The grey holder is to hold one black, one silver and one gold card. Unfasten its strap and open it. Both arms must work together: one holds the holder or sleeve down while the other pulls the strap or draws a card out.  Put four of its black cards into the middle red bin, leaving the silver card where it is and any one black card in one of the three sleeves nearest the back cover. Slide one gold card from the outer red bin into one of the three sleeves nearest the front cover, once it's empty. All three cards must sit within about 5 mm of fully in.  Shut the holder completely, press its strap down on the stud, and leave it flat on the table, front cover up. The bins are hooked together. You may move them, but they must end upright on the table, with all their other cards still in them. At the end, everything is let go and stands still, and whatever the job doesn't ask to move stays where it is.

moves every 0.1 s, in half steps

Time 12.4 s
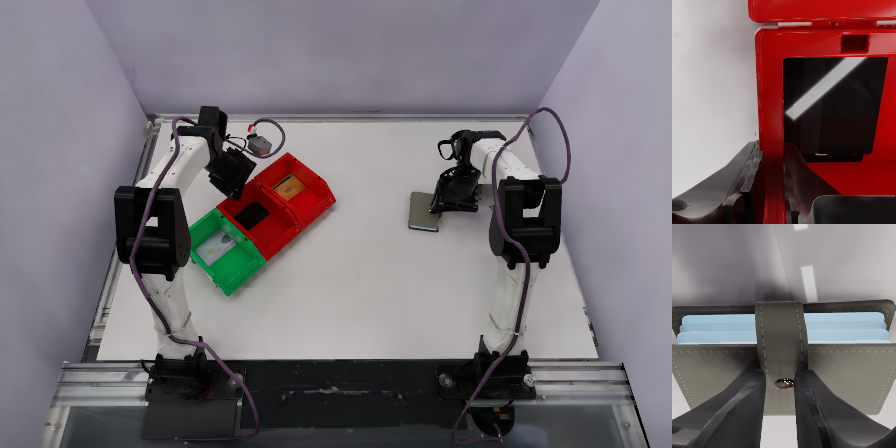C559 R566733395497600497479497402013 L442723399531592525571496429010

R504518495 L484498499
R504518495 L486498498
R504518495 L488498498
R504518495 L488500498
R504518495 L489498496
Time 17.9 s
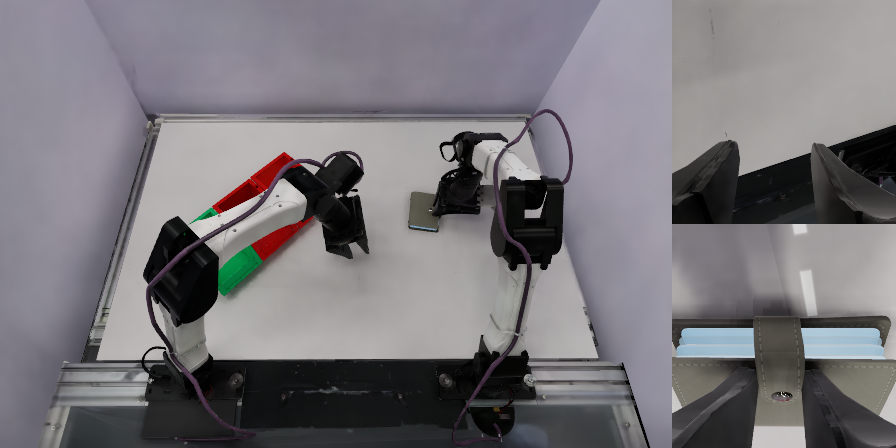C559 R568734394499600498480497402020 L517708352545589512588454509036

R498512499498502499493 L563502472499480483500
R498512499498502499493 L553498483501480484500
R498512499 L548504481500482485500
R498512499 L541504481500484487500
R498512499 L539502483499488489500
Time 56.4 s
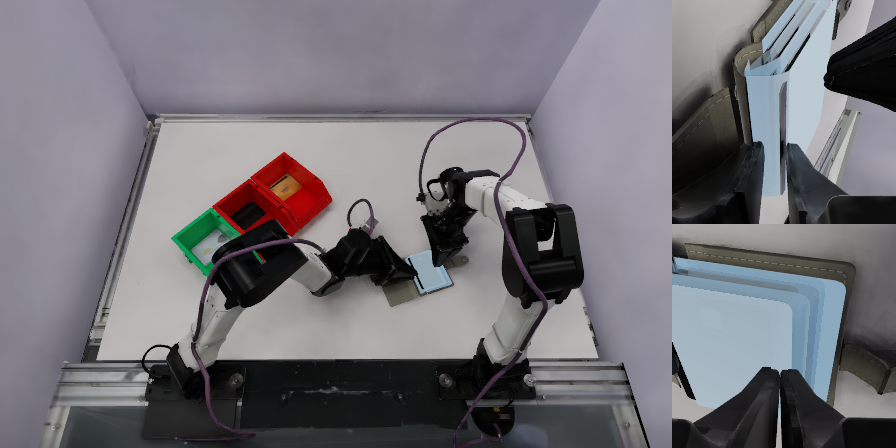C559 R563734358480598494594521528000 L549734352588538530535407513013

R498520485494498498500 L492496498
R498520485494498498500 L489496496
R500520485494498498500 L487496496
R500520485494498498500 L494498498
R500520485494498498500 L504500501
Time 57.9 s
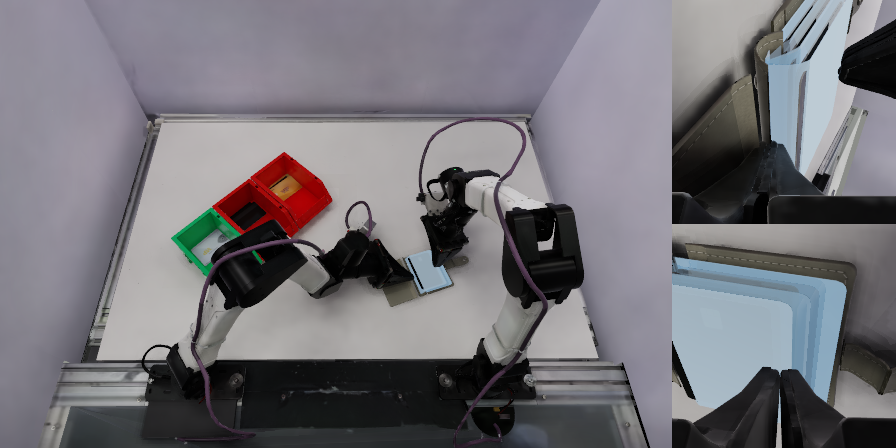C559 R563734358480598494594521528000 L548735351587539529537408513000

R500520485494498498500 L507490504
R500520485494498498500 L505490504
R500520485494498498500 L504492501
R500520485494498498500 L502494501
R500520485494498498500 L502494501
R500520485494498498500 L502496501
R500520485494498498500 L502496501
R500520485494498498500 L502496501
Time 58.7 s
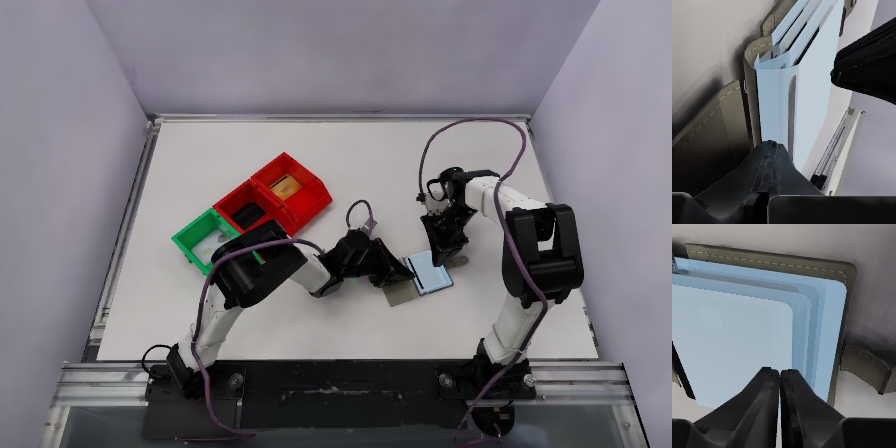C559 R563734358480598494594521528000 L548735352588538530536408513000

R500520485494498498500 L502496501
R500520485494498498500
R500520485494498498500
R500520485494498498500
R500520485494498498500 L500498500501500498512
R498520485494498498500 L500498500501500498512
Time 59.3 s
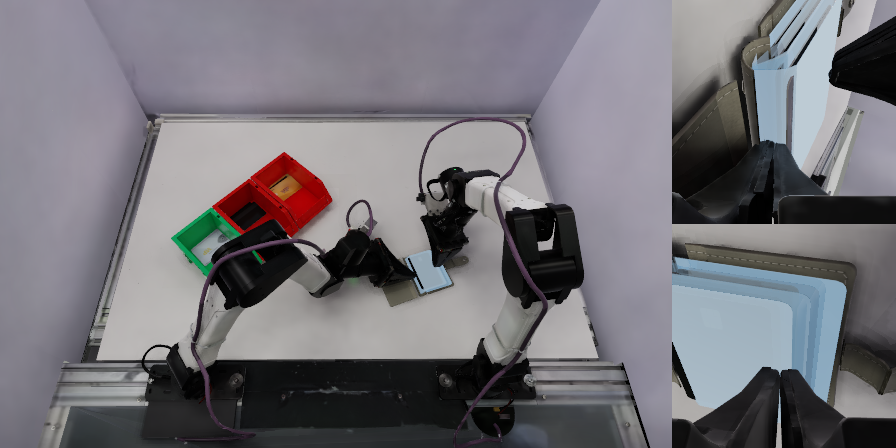C559 R563734358480598494594521528000 L549735352588538530536408513004

R500520485494498498500 L501498498501500498510
R500520485494498498500 L502494501501500498506
R500520485494498498500 L500494500503500499506
R500520485494498498500 L500494500503500499506
R500520485494498498500 L502494501503500499506
R500520485494498498500 L500494500501500498506
R500520485494498498500 L504492501501498498506
R500520485494498498500 L507492504501498498506
R500520485494498498500 L508492502503500499506
R500520485494498498500 L506492506503498499506
R500520485494498498500 L506492506501498498506
R500520485494498498500 L506492506501498498506
R500520485494498498500 L506492508501498498506
R500520485494498498500 L506492508501498498506
R500520485494498498500 L506492508501498498506
R500520485494498498500 L506492506501498498506
R500520485494498498500 L506492506503498499506
R500520485494498498500 L506492506501498498506
R500520485494498498500 L505492506501498498506
R500520485494498498500 L505492506501500498506
R500520485494498498500 L505492506501500498506
R500520485494498498500 L505492506501500498495
R500520485494498498500 L505492504501500498495
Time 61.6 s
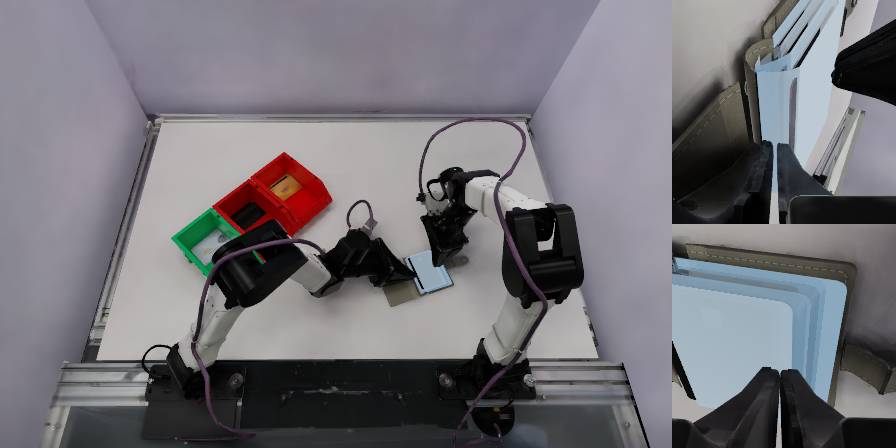C559 R563734358480598494594521528000 L549735352588538529536408513002

R500520485494498498500 L505492504
R498520485494498498500 L502496501
R498520485494498498500 L501496503
R500520485494498498500 L501496503
R500520485494498498500 L501496503
R500520485494498498500 L502496501
R498520485494498498500 L502496501
R500520485494498498500 L502496501
R500520485494498498500 L501496503
R498520485494498498500 L502496501
R498520485494498498500 L502496501
R498520485494498498500 L502496501
R498520485494498498500 L502496501
R498520485494498498500 L500496500
R498520485494498498500 L500496500
R500520485494498498500 L500496500
R500520485494498498500 L500496500
R498520485494498498500 L496498499
R498520485494498498500 L490500497
R500520485494498498500 L485500495
R498520485494498498500 L481502492
R498520485494498498500 L482502490503500499512
R498520485494498498500 L481502492502500501512
R500520485494498498500 L483500493502500501511
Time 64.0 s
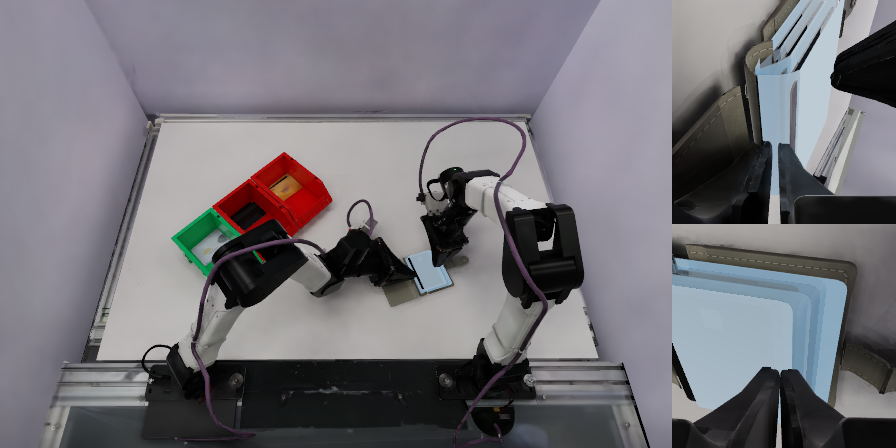C559 R563734358480598494594521528000 L549735352588538529536408513006

R500520485494498498500 L485498493501500498506
R500520485494498498500 L485498493501500498506
R500520485494498498500 L485498493501500498506
R500520485494498498500 L485498493500500500506
R500520485495498496500 L487498494500500500506
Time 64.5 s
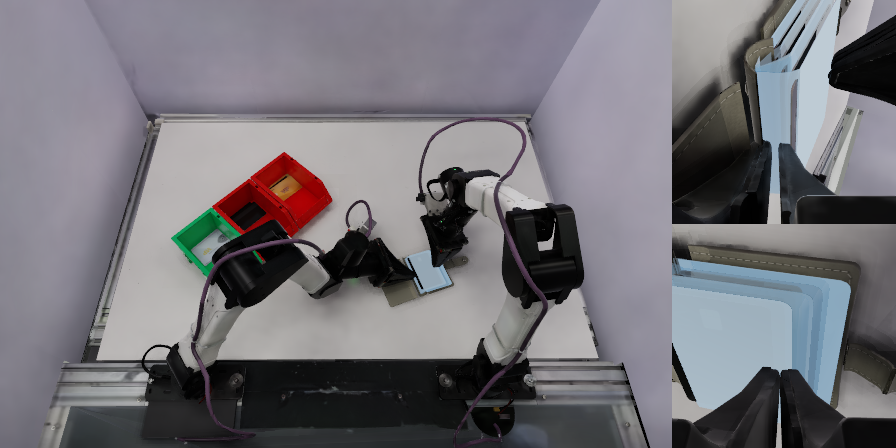C559 R563734358479598494594522528000 L548735352588536530535407512006

R502522486495498496500 L489500495497500501506
R504522487495498494500 L491500495497500503505
R505520489495500494500 L495498496497500503505
R507520490495500494500 L496498499499500502505
R507520490495500494500 L498498499499500502505
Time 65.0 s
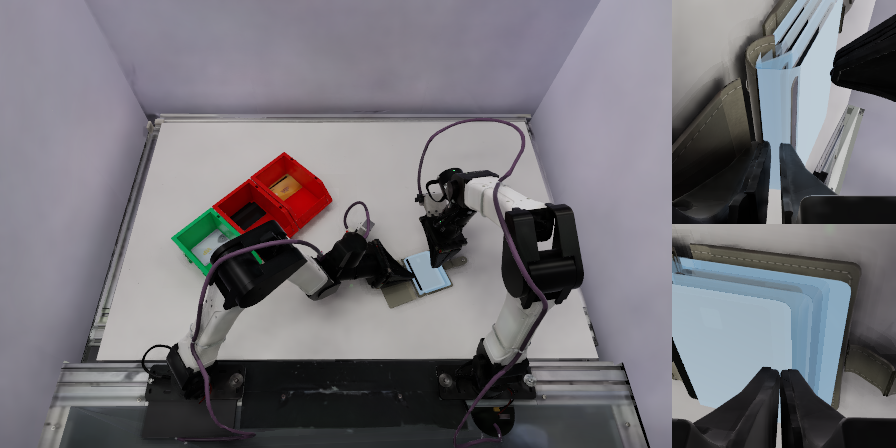C559 R562734357478597493593523528000 L547735351588537530535407512007

R507520492495500494500 L500498500499500502505
R507520492495498494500
R507520490495498494500 L503508499
R507520492495500494500 L499532496496502507500
R507520492495500494500 L497542495495502511500
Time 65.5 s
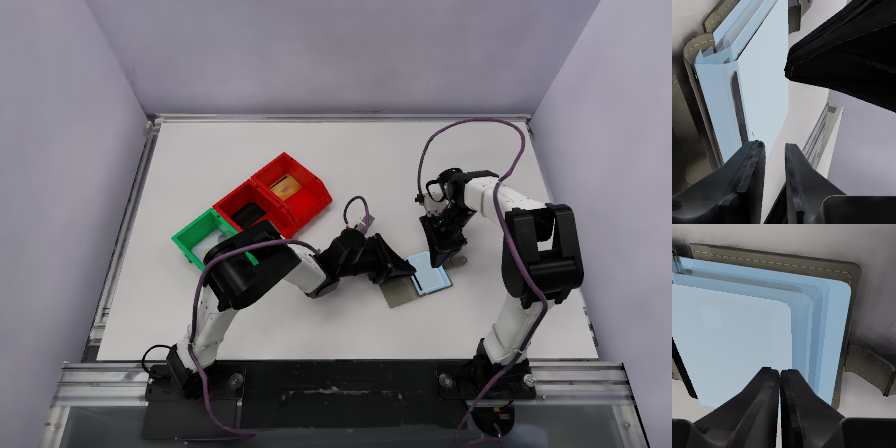C559 R562734357478597493593523528000 L547729352589532532531405510012

R507520490495500494500 L497542495495502511500
R507520492495498494500 L497540495495502511500
R507520492495498494500 L495536494495502509500
R507520492495500494500 L495524494496502507500
R507520492495500494500 L499510496
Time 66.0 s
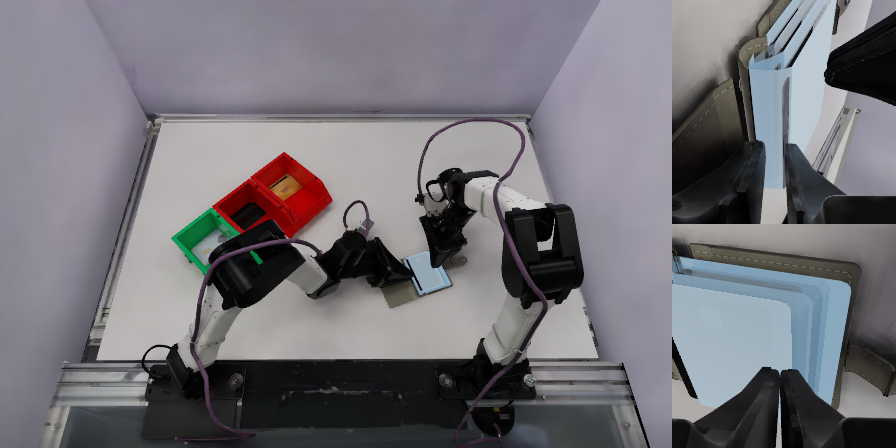C559 R562734357478597493593523528000 L547734351588537530535407513012

R507520492495500494500
R507520492495500494500
R507520492495498494500
R507520492495498494500 L504498501
R507520490495498494500 L508496500
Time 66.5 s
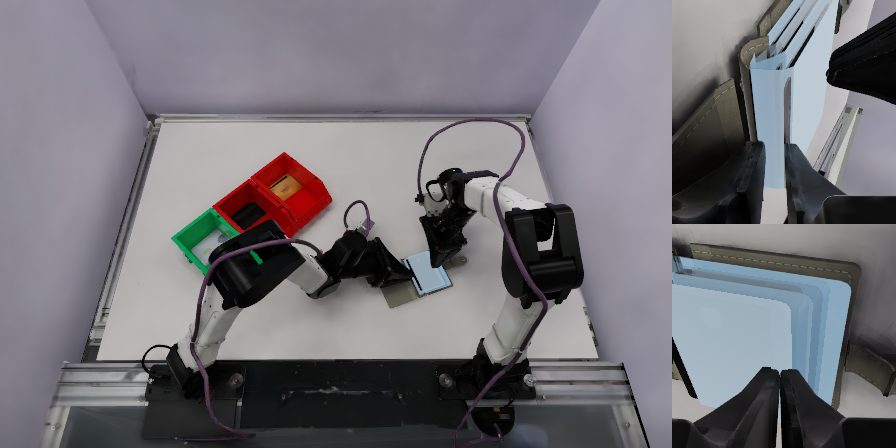C559 R562734357478597493593523528000 L547734351588538530535407513012

R507520492495500494500 L512496502
R507520492495500494500 L512496502
R507520492495500494500 L508500500
R507520492495500494500 L504504499
R507520492495500494500 L501504498
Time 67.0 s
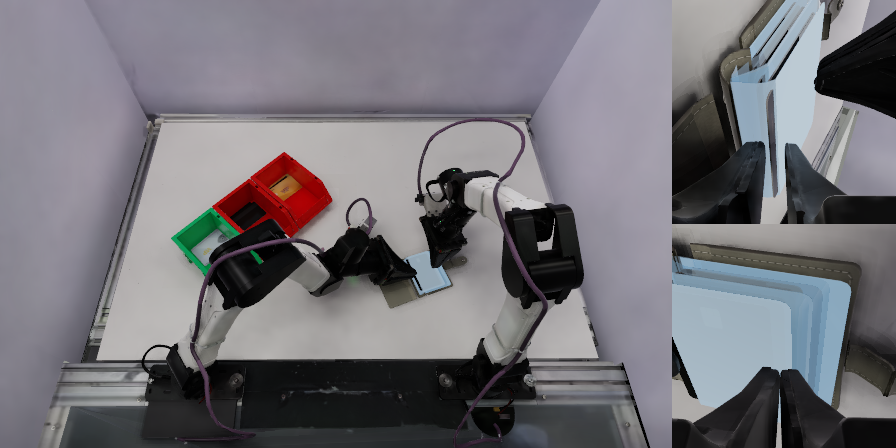C559 R562734357478597493593523528000 L548733352588537530535407513012

R507520492495498494500
R507520492495498494500
R507520492495500494500
R507520492495500494500
R507520492495500494500
R507520490495500494500
R507520492495498494500
R507520492495498494500
R507520492495500494500
R507520492495500494500
R507520492495500494500 L500500500500498500495
R507520492495500494500 L500500500500498500495
R507520492495498494500 L500500500500500500495
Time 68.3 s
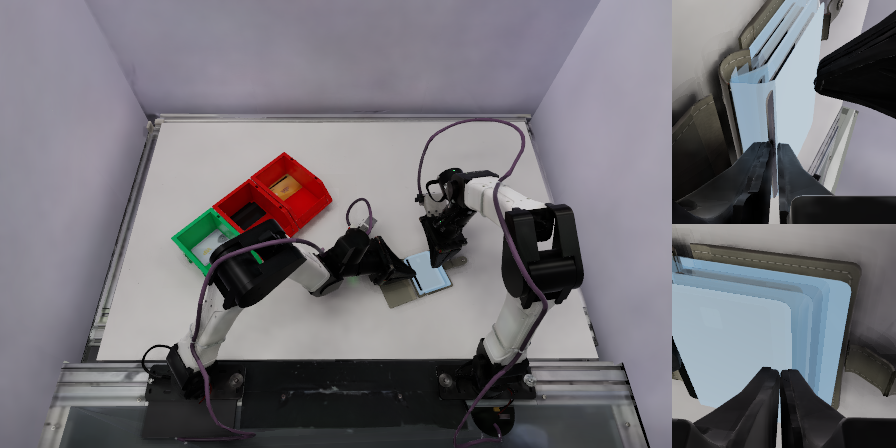C559 R562734357478597493593523528000 L549733352588537530535407512005

R507520490495498494500 L501504498500500500495
R507520492495500494500
R507520492495500494500
R507520490495500494500
R507520492495500494500
R507520492495498494500 L501502498500500500505
R507520492495498494500 L498504499
R507520492495498494500 L500502500
R507520492495500494500 L499502497
R507520490495500494500 L499502497
R507518492495500494500
R507520492495500494500
R507520492495500494500
R507520492495498494500
R507520492495498494500
R507520492495498494500
R507520492495500494500
R507520492495500494500
R507520492495500494500 L492502498
R507520492495500494500 L487502496
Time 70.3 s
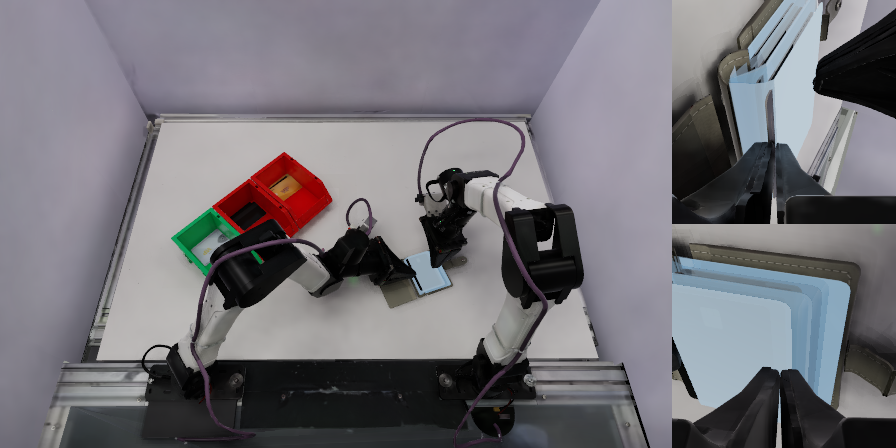C559 R562734357478597493593523528000 L549733352588536531534407512004

R507520492495500494500 L487502496
R507520492495498494500 L481502494
R507520492495498494500 L475502492
R507520492495498494500 L475502492
R509520492495500494500 L477502493496502505500
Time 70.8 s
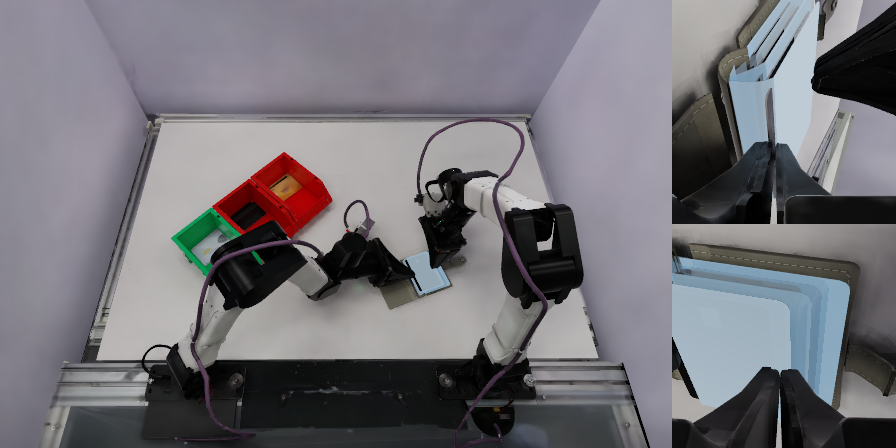C559 R562734357477597493593524528000 L548733352588534532532406511003

R511520493496500492500 L479502493496504505500
R511520493496500492500 L480502496496504507500
R513520493496500492500 L480502496496504507500
R513520493496500492500 L481502494496504507500
R513520493496500492500 L484502491496504507500
R514520494499500491500 L485502493496504505500
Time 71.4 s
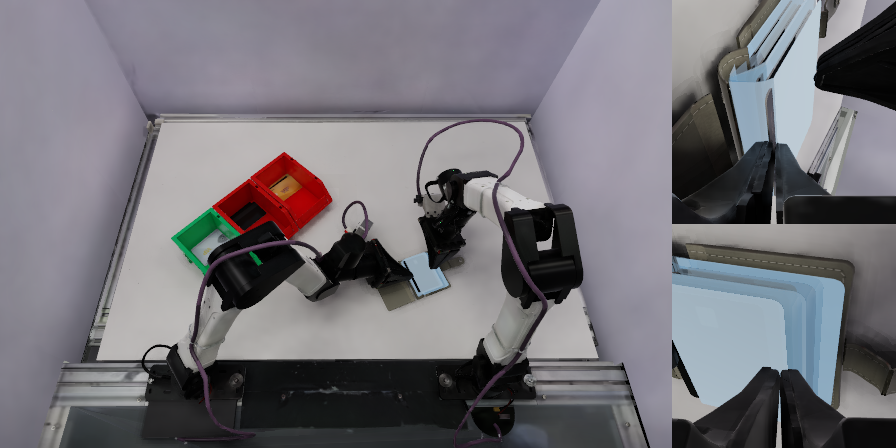C559 R561734356476597492593525527000 L547733351588536532534407512003

R516520497499500491500 L491502495
R518520497499500489500 L494502498
R518520497499500489500
R520520498499498489500
R519520500499498489500
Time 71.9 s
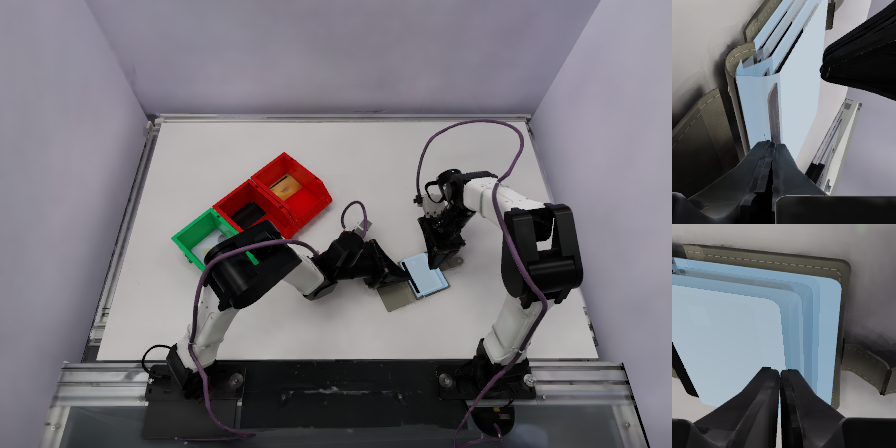C559 R561734356476597492593526527000 L545733350588537529535407513002

R519520500499498489500 L503500503
R519520500499498489500 L505500504
R520520498499498489500 L505500504
R520520498499498489500 L505500504
R520520498499498489500 L505500504
R518520497499498489500 L505500504
R514520496499498489500 L505498506503498499514
R508520494499498489500 L503498505503498499511
R506520494499498489500 L502498507501498498508
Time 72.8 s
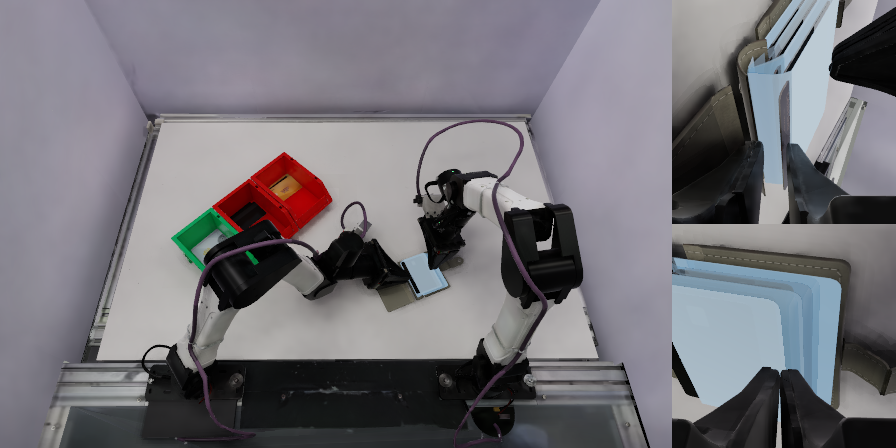C559 R561734356476597492593526527000 L545734350588539529536408513013

R506520494499500489500 L506492506
R506518494499500491500 L506492506
R506520494499500491500 L508494502501492496500
R506520494499498491500 L510494501501484496500
R506520494499500491500 L508494502501486496500
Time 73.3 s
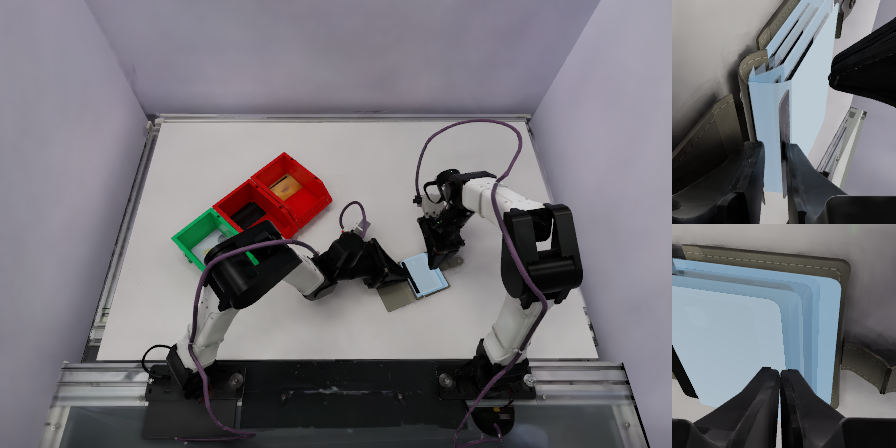C559 R561734356477597492593524528000 L545734351586539533536408513012

R506520494498498493500 L507494498501490496500
R506520494498498493500 L503494499499494496500
R506520494498498493500 L503494497499496496500
R506520494498498493500 L503494497499496496500
R506520494498498493500 L503494497
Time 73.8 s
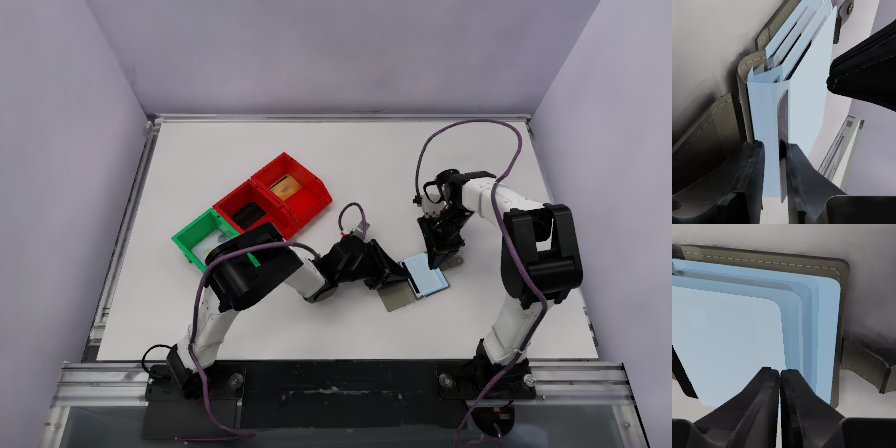C559 R561734356478597492593524528000 L545734351585538535536408514012

R506520494498498493500 L505494497
R506520494498500493500 L503494497
R506520494498500493500 L503494499
R506520494498498493500 L503496499
R506520494498498493500 L503496499
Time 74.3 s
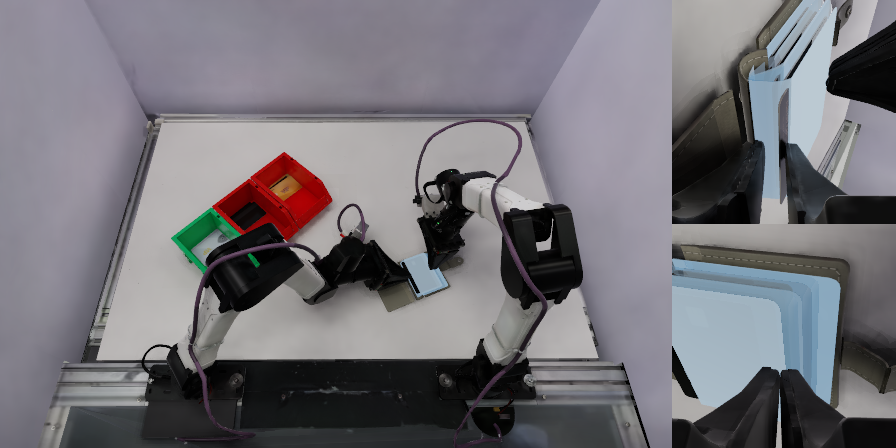C559 R561734356478597492593524528000 L545734351585538536535408515012

R506520494498498493500 L503496499
R506520494498498493500 L503496499
R506520494498498493500 L503496499501502498495
R506520494498498493500 L501496498501502498495
R506520494498498493500 L500498500501500498495
R506520494498498493500 L499502497499500502496
R506520494498498493500 L499502497
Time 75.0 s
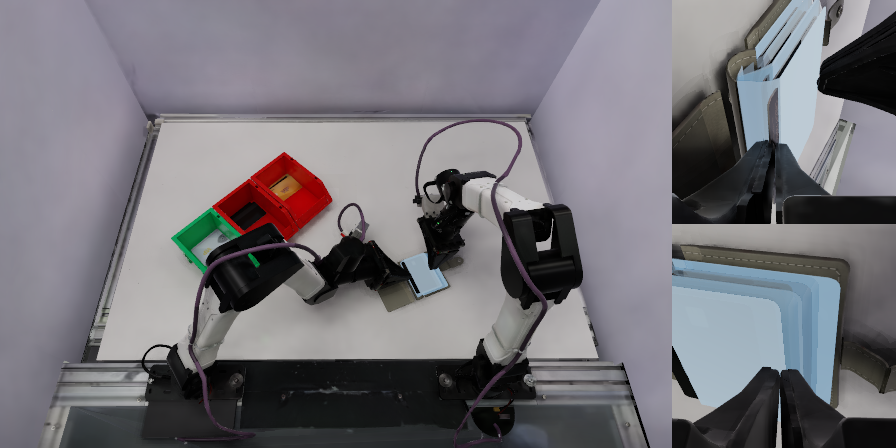C559 R561734356478597492593524528000 L546733351586536537534407514003

R506520494498498493500 L499504497
R506520494498498493500 L498502499
R506520494498498493500
R506520494498498493500 L499502497499500502505
R506520494498498493500
R506520494498498493500
R506520494498498493500
R506518494498498493500
R506520494498500493500
R506520494498500493500
R506518494498498493500 L489502495
R506520494498500493500 L480500492
R506520494498500493500 L467500485
R506518494498500493500 L453500481
R506520494498498493500 L448500480
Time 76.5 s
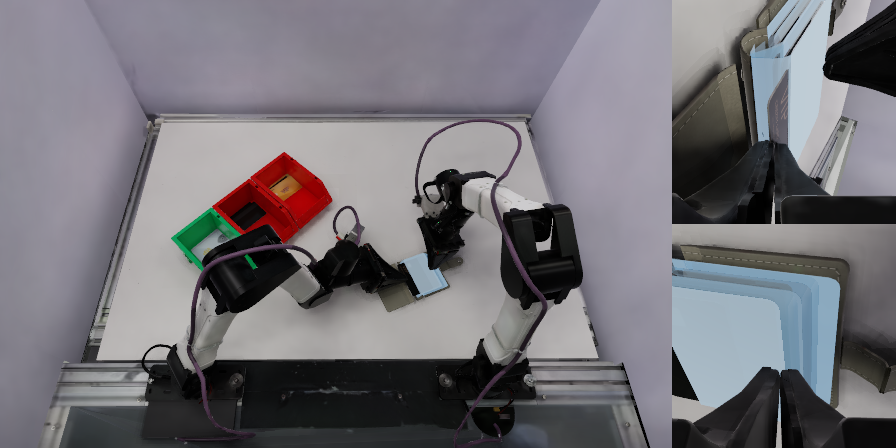C559 R561734356478597492593524527000 L542733349585536538534407514003

R508520494498498493500 L448500484
R508520494498498493500 L458500487
R508520494498498493500 L471500493
R508518494498500493500 L475500494
R508520494498500493500 L474500496
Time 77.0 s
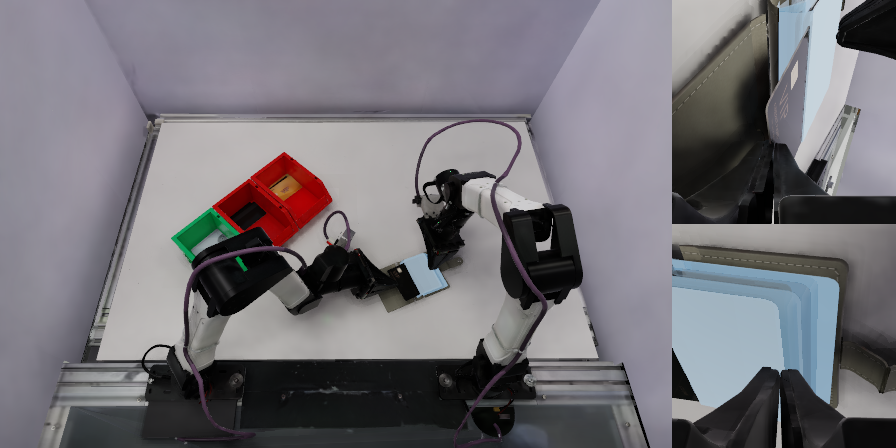C559 R561734356478597492593524527000 L537733345585537537534407515002

R508518494498500493500 L472500496
R508518494498498493500 L472500496
R508518494498498493500 L471500497
R508520494498498493500 L473500498
R508518494498498493500 L479500502
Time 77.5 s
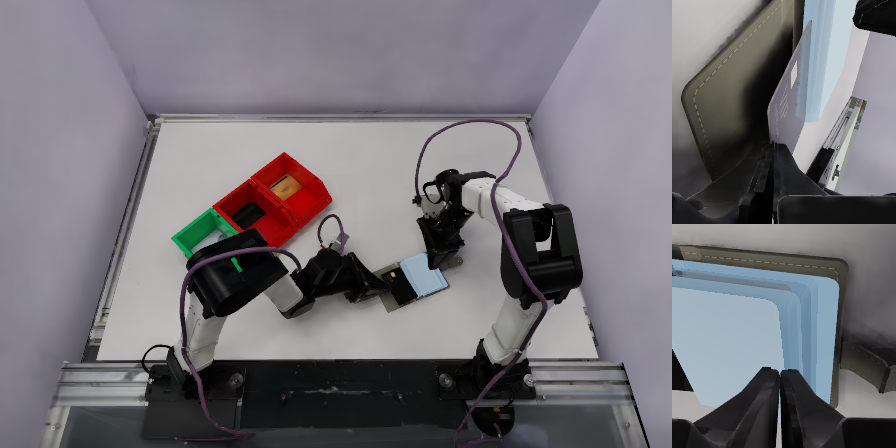C559 R561734356478597492593524527000 L533734343585539536535408516002

R508518494498500493500 L487492508
R508518494498500493500 L493484515
R508518494498498493500 L493484515506502495500
R508520494498498493500 L495484515506502495500
R508520494498498493500 L495484515506500495500
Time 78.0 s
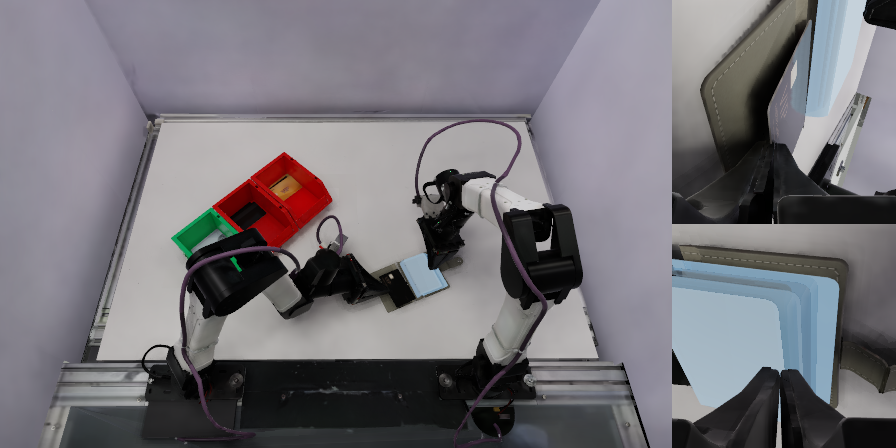C559 R561734356478597492593524527000 L532735343585539535536408516002

R508518494498500493500 L496484513
R508518494498500493500 L500484506
R508518494498498493500 L501486503
R508518494498498493500 L502492501
R508520494498498493500
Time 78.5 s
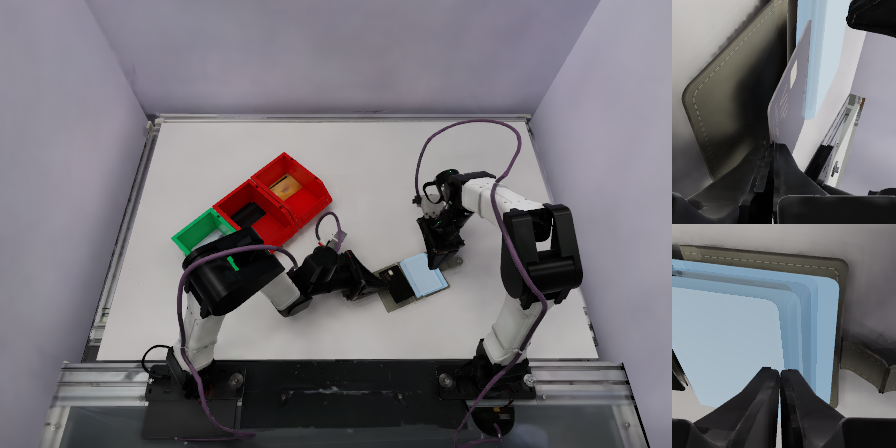C559 R561734356478597492593524527000 L532733344586537536534407514002

R508518494498500493500
R508518494498500493500
R508518494498498493500
R508518494498498493500
R508520494498498493500
R508518494498500493500 L482480497496500505500
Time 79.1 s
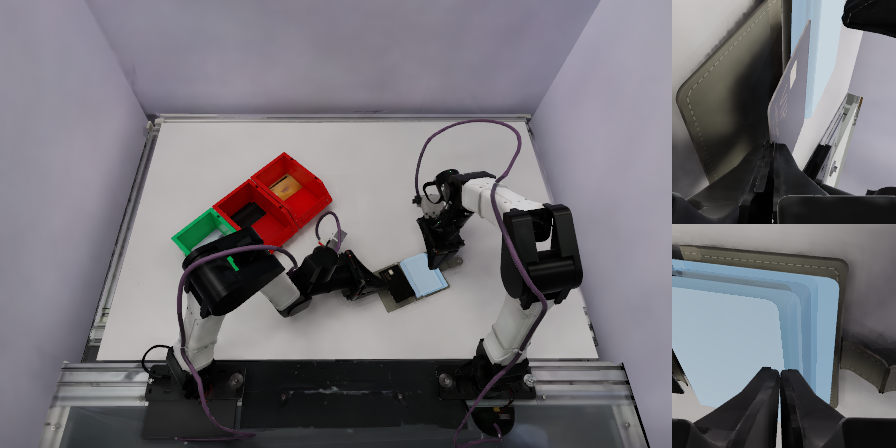C559 R561734356478597492593524527000 L532732344586536536534407514002

R508518494498500493500 L464456493495498511500
R508518494498498493500 L451434489491498514500
R508518494498498493500 L444428499490496518500
R508518494498498493500 L438450504483494526500
R508518494498500493500 L429482507475492534500
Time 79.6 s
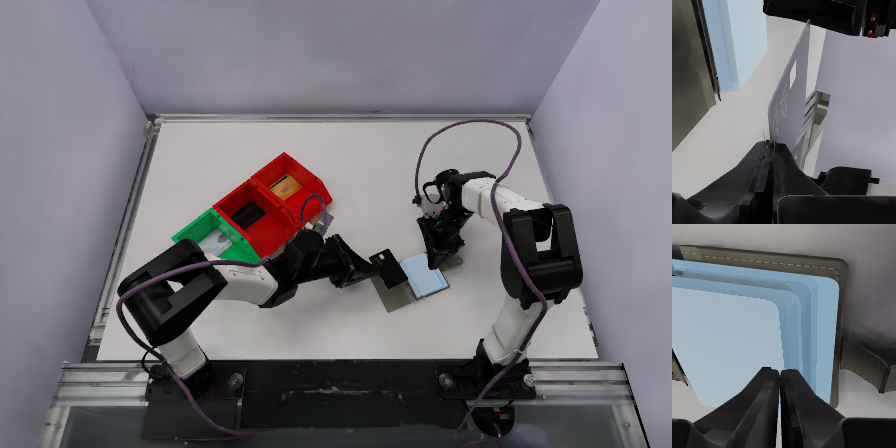C559 R561734356478597492593524527000 L524714346584538540535407515002

R508518494498500493500 L427490511471490539500
R508518494498498493500 L432476517472490535500
R508518494498498493500 L435462520475490532500
R508510494498498493500 L434458517475490532500
R508500494498500493500 L431462514473490533500
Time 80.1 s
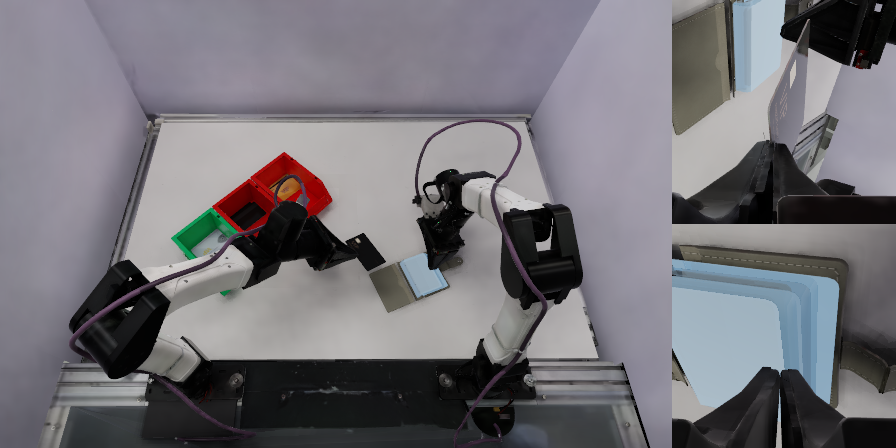C559 R561734356478597492593524527000 L511705353573553543546415527002

R508492496498500493500 L429462512471490533500
R508482496500498494500 L422468514471490533500
R507474498500498494500 L417474516472490531500
R507464498500498494500 L416478516472492531500
R490460493501494490540 L415488518474494530500
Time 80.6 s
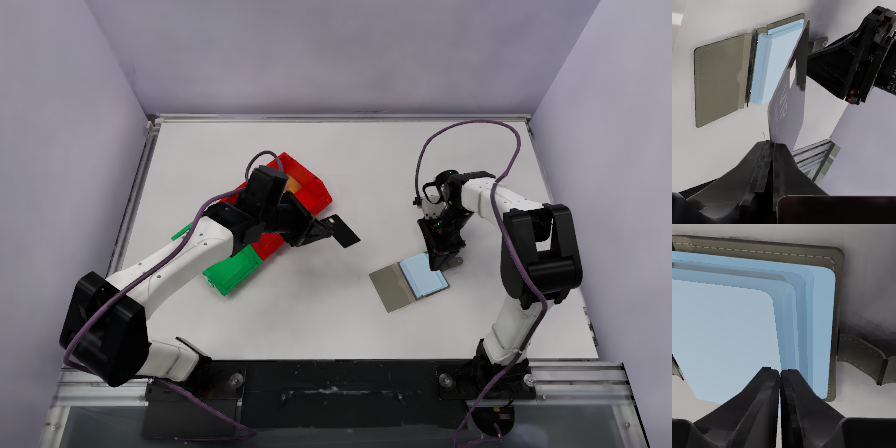C559 R561734355480597490594522527003 L498695361560567543553426540002

R469456492505490489540 L416498520475494528500
R454454492510486488540 L418512523473496525500
R459464496509492492540 L417526524471496525500
R475474505510500495540 L419526525474498523500
R486484510509506497531 L423522526477498520500
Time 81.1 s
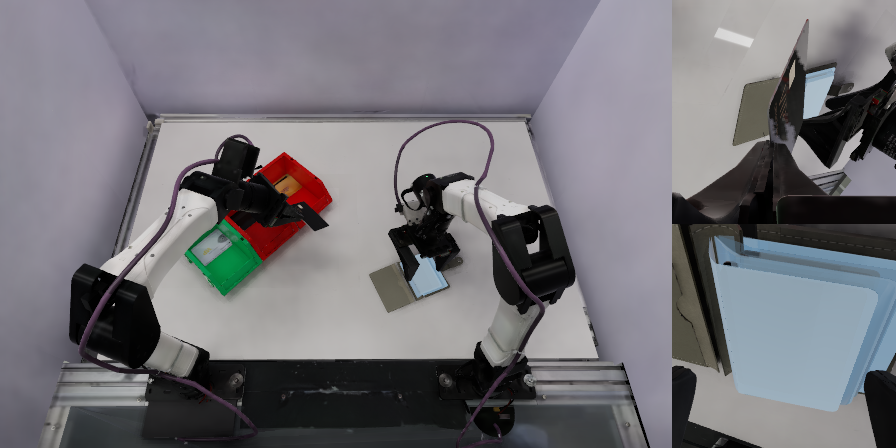C559 R554732351486598487591518536078 L483695369549577541558436550002

R492484512509506499509 L424520529478500518500
R495482515511506499500 L423520531478500518500
R496482513508504500500 L423520531478500516500
R496482511508502500500 L424520529478498516500
R497482510508502500500 L425518527478498516500
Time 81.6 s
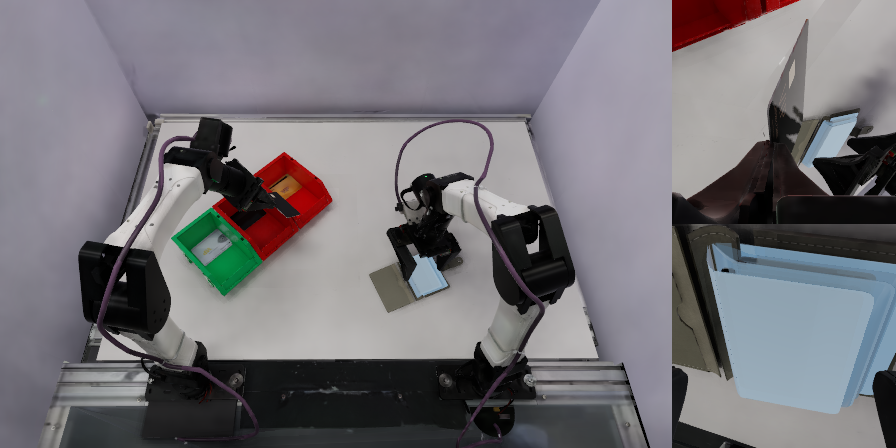C559 R554733352486598489592517534086 L466698380539584538561446558002

R497482510508502500500 L431516527480498517500
R497482510508502500500 L449514516483500514500
R497484510506502500500 L455516509483500514500
R500488508 L459516504481500513500
R500494506 L460512508484498512500
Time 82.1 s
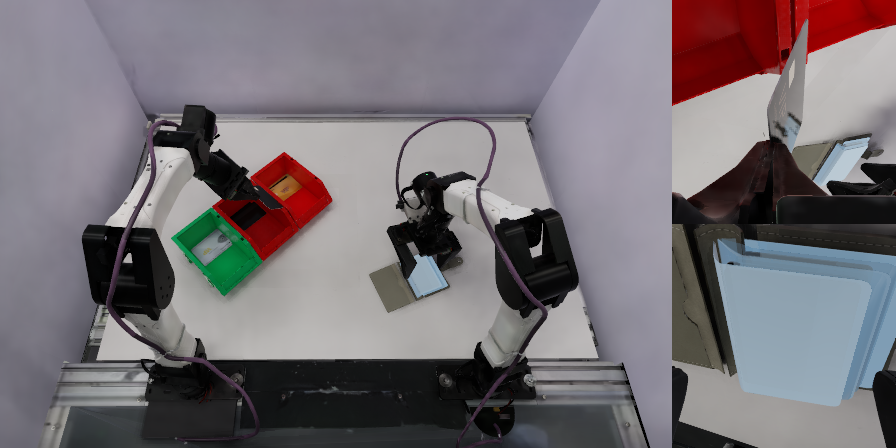C559 R554731352487599491593516534086 L458700385534587535563451561002

R498496506 L460514508484498512500
R498496506 L468514503484498510500
L475512501485498508500
L477510499485498508500
R501502496 L478510497485498508500
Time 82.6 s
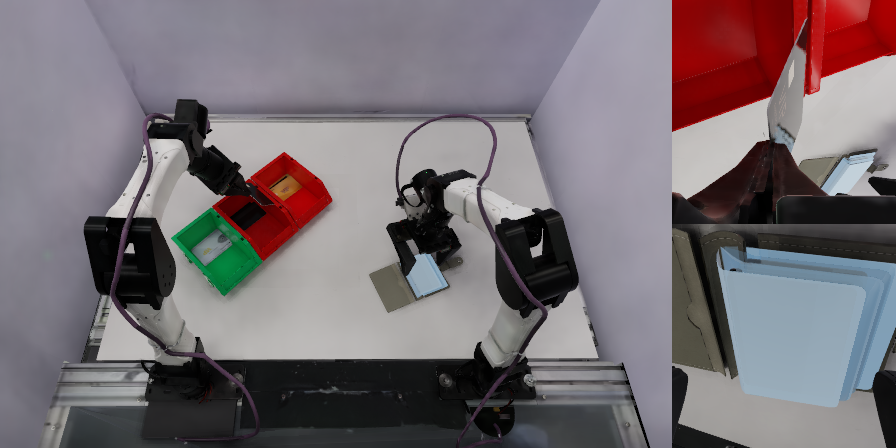C559 R554730354486599493593515534086 L452701389530589533564455563002

R502502494 L477510499487498508500
R502502494 L478510497487498508500
R501502496 L483510495486498506500
R501502496 L488510492486498504500
L492508491488498505500
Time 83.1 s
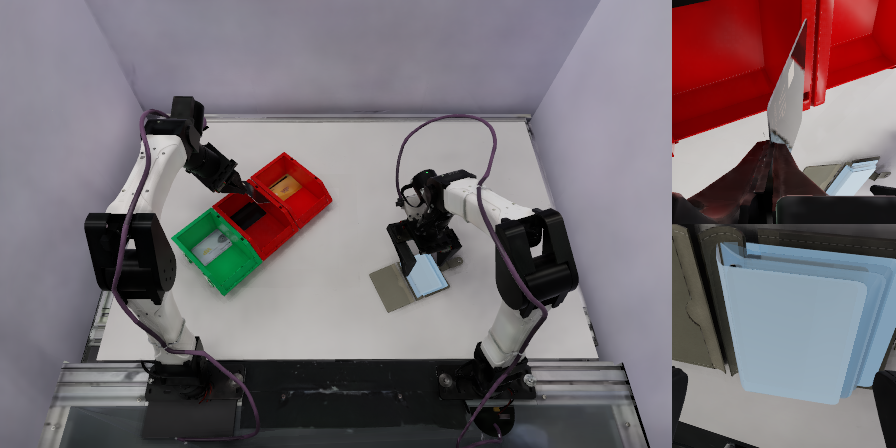C559 R554730353486599492593515534086 L450701390528590533564457564002

L495508490488500505500
L495508490488500505500
L495508488489500503500
L497508491489500503500
L497506489491500501500
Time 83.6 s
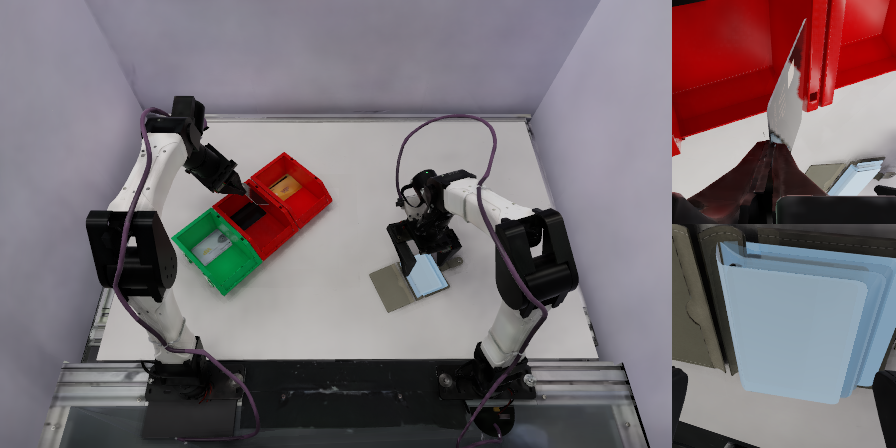C559 R554730353487599492593515534086 L449702389527592529565460565002

L498504493
L499500496
hold
hold
hold
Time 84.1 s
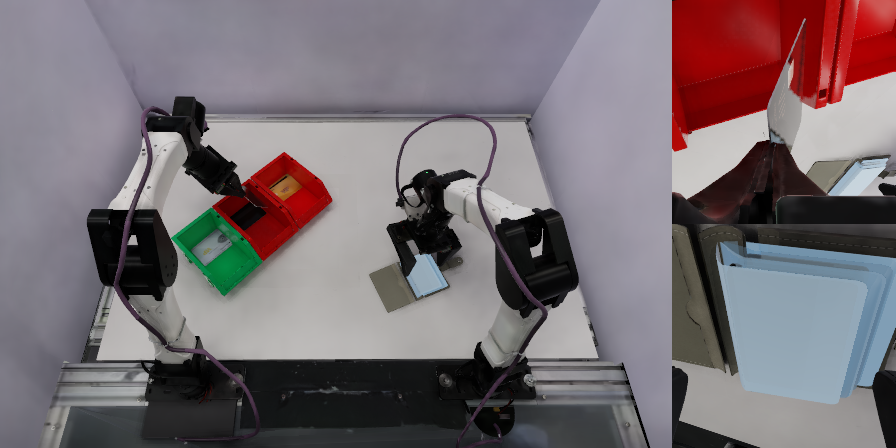C559 R554730353487599492593515534086 L449702388527593527565462566002

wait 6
L499528496
L500556487
L500576481
L500580479
L502560492506500500500
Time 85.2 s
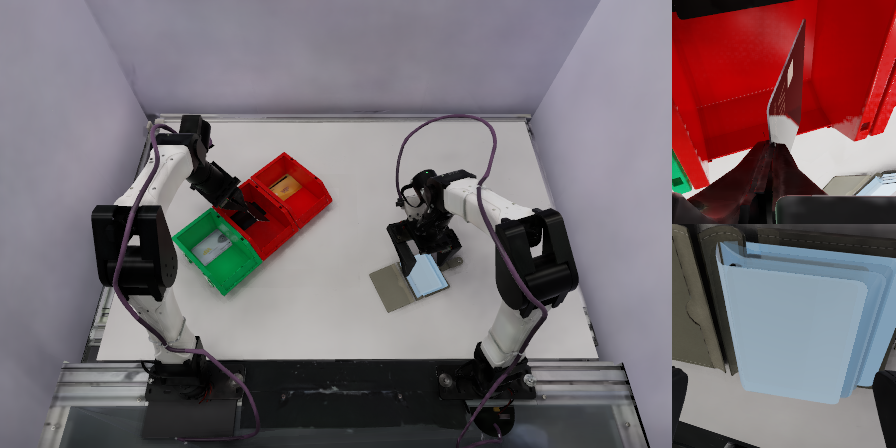C559 R554730353487599492593515534086 L449713385527594523565465568002

L501546503511500499500
L501530503511500499500
L502526501508500500500
L503524497506500500500
L502526494
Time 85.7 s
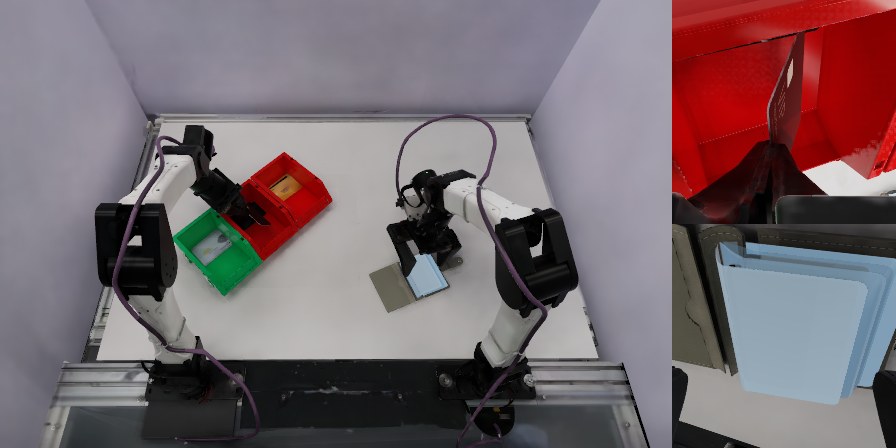C559 R554730353487599492593515534086 L449720387527593527565462566002

L503528490
L503526490
L504526489
L504528489
L504530487
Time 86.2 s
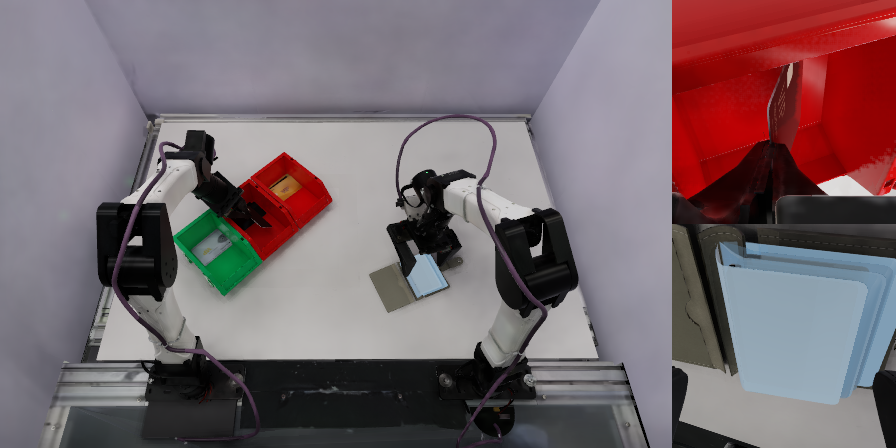C559 R554730353487599492593515534086 L449723387527592529565461565002

L504524487498500499514
L502522486497500501511
L502518486496500501509
L503518484
L503518484
